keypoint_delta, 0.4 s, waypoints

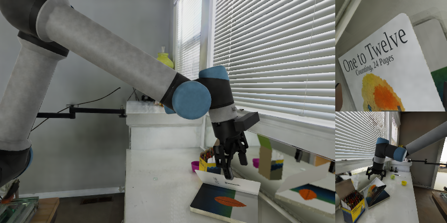R 207 231 547, 29 96 -3, -70 19 -69, 85. Camera 354, 0 12 99, 100 -2 0

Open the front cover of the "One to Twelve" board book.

R500497502500500500501501500
